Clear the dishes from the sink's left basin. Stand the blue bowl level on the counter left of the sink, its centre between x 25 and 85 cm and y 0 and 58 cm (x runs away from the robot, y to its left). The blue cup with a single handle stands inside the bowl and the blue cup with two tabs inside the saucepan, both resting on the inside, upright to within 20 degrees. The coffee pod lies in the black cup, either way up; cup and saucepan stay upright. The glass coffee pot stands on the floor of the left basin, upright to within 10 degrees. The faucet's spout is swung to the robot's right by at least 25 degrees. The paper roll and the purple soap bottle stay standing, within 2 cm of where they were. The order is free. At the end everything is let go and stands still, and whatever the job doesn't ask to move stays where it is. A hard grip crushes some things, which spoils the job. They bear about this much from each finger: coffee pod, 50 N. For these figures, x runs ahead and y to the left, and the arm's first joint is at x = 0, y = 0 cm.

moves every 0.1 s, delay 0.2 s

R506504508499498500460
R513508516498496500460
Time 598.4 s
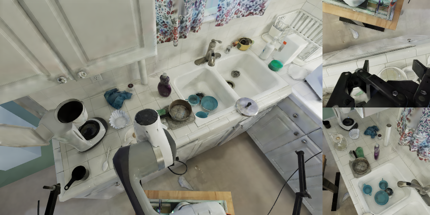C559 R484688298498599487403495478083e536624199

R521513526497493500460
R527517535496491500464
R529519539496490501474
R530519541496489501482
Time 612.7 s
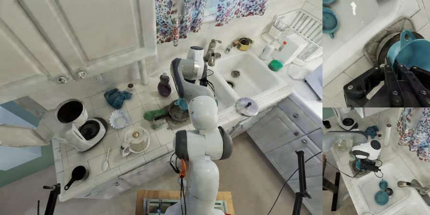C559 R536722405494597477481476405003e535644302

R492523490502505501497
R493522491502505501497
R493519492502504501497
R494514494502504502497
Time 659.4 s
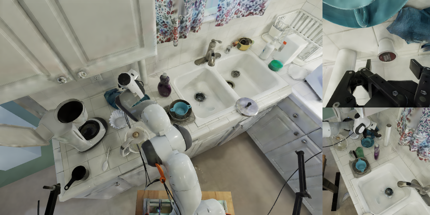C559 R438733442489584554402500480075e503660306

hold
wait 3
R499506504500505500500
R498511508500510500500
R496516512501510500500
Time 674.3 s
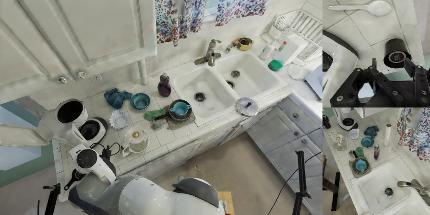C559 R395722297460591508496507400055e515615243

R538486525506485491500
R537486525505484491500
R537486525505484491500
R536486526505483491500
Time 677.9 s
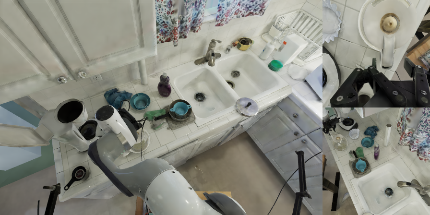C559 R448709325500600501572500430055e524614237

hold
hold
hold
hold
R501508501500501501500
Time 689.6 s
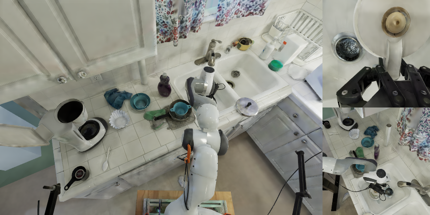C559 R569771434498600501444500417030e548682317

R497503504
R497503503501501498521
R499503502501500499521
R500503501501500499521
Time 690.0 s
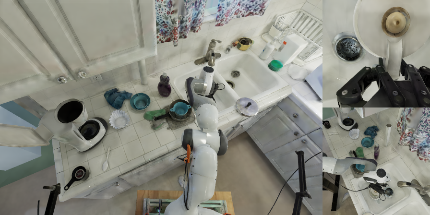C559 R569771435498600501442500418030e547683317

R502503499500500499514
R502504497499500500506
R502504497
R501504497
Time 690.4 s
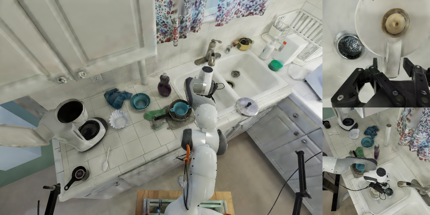C559 R568770436499600503442502419052e547683318

R500503498
R500501498
hold
hold
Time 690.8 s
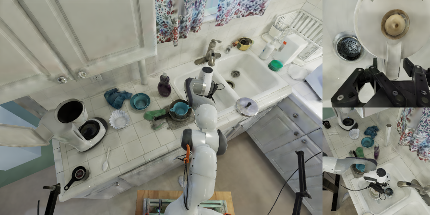C559 R568772435499600502442501419052e547683318

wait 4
R500488499
R500477499
R500463499
R499453498500501500500
R499449505505505500460
R498449511509509500460
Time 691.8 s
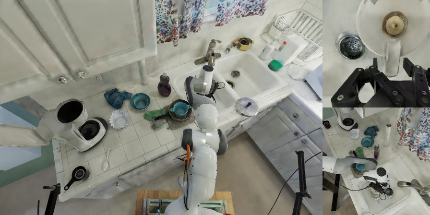C559 R569767436500600503442502419052e547681317

R498456516513514501460
R497462519516517502461
R495469519517519503470
R494472518518520505478
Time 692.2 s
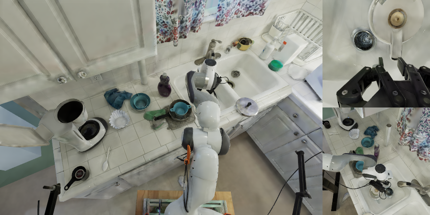C559 R570752442502599513435511425026e546674316

R493473516518521506488
R494473515518521506500
R495472513519521507500
R496472512519520508500
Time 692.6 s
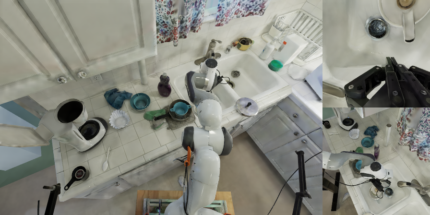C559 R570743451503595532422523441000e546666313

R498473511519520509500
R499473510519519509500
R500474510519519509500
R500474510519518510500
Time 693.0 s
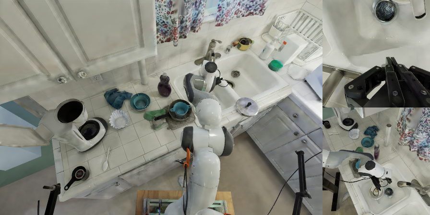C559 R569735458505586551411527463000e544660311

R499474510520518511500
R500473511520517512500
R500472511520516512500
R500472512520516512500
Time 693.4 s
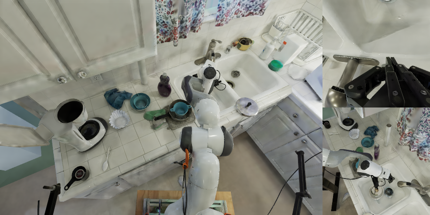C559 R570727464508574567404525484000e543658310

R499470515521515513500
R498470517522514513500
R502470520522513513500
R506470522522512513500
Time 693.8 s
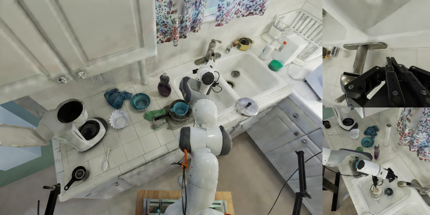C559 R570717469511559580401515503000e541659311

R518478516517510510500
R530486510512508507500
R539494503507507504500
R542497499505506503500
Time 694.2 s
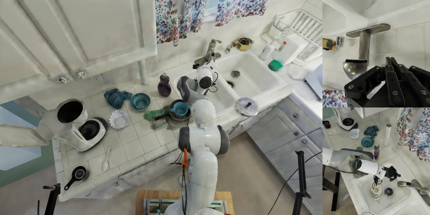C559 R571709474515545588401504515000e541662312

R539498497503505502500
R535498496503505501500
R534499496502505500500
R535499497502505499500
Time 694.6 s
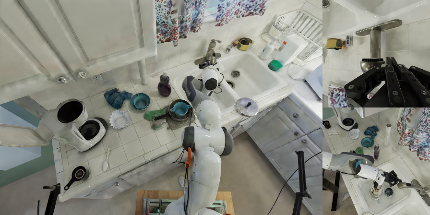C559 R582708473518542589402500520000e546664312

R537499498502505499500
R539500499502505499500
R540500500502505500500
R540501501501505500500
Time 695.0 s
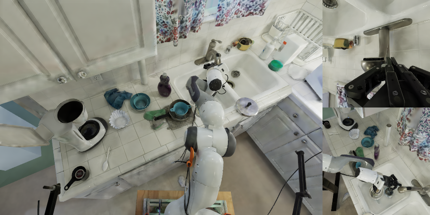C559 R590708471522542588403500524000e549664312

R539501503501505500500
R537502505501505500500
R528502506501504500500
R524502507501503501500
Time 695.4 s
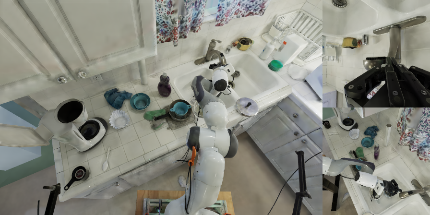C559 R601707470526541587404501528000e551667312

R521502507
R520502507501503501500
R519502506
R515502505
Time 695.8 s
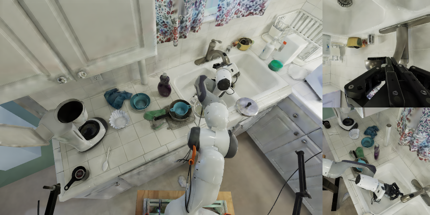C559 R607708471528541587405501530000e553671313

R512502505
R511502505
R513502505
R514501505501502501500
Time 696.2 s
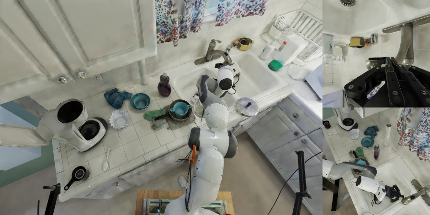C559 R611708472529541587405501531000e554674314

R513501504
R510501503
R506502502
R505502502
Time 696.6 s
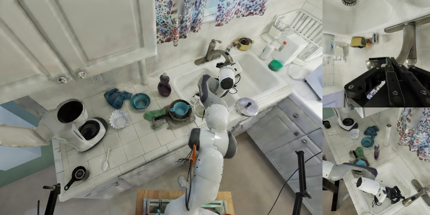C559 R613708472529541586405501532000e555677314

R504501501
R504501501
R503501501
R502501500
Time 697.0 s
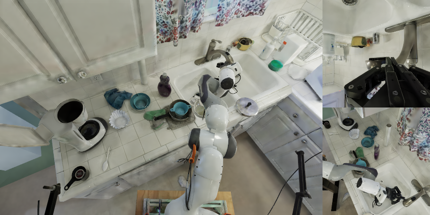C559 R614708473530540587405500532000e555678315

hold
hold
hold
hold
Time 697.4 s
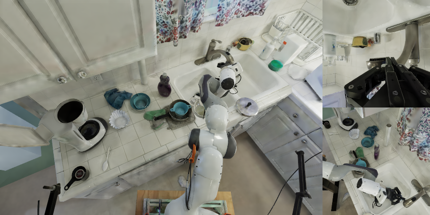C559 R615708473530540586406500533000e555679315

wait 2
R493498494
R487496488
R480490481
R473485475
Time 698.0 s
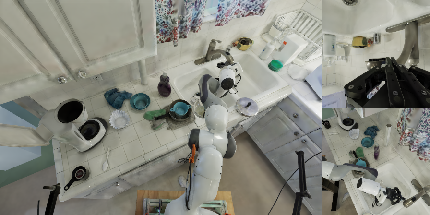C559 R614708473530540587406499533000e555679315

R469477471498499500540
R468472468497499499540
R468471466496499499540
R468472464496499499540
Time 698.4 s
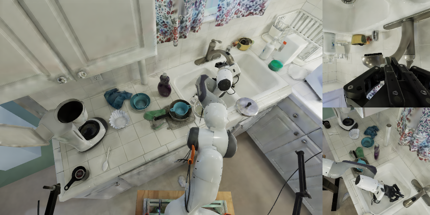C559 R609704470531538587406498534007e552670313

R472476463496499499540
R475480464496499498540
R480486467497499498540
R483490471497499498537
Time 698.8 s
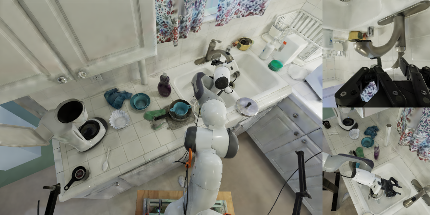C559 R601695465530539587406497534041e547657309

R488495476497499498528
R491498481498499497520
R493500485498499497512
R493500487498499497500
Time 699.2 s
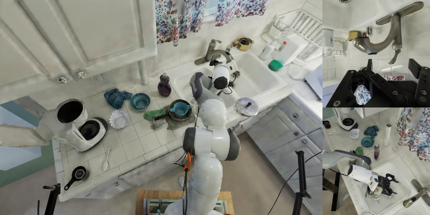C559 R598691461530540587406497534075e545650305

R493500489498499497500
R493499490
R493499491
R496502492
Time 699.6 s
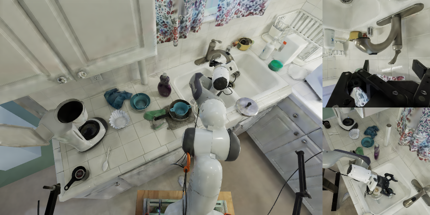C559 R597691460530540586406499534082e544648304

R498504494
R500504497
R501503500
R501502502
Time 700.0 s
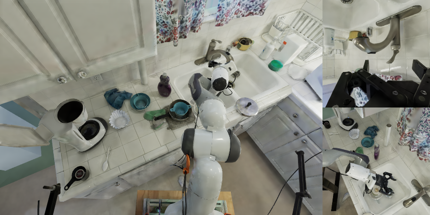C559 R596691457530541586406500533082e543646303

R500500502
R500499503
R500499503
R500499503
R501499503
R501499503
R501499503
R501500503
R501500502
R501501502
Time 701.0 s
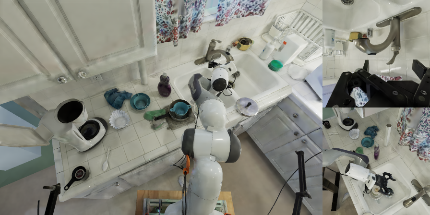C559 R596691457530541586406501533082e543646302

R501501502
R501501502
R501501502
hold
hold
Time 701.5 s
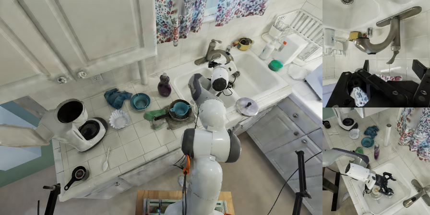C559 R596691457530541586406501533082e543646302

hold
hold
hold
hold
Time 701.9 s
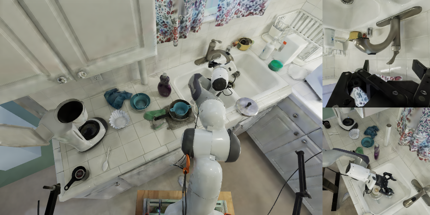C559 R596691458530541586406501533082e543646303

hold
hold
hold
hold
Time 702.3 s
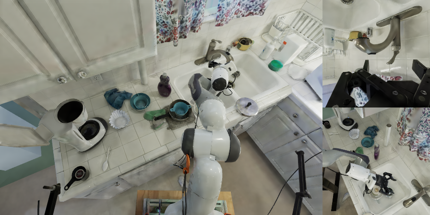C559 R596691458530541586406501533082e543646303

hold
hold
hold
hold
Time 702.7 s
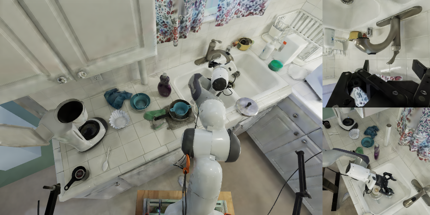C559 R596691458530541586406501533082e543646303

hold
hold
hold
hold
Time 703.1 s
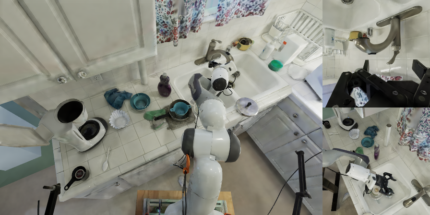C559 R596691458530541586406501533082e543646303

done
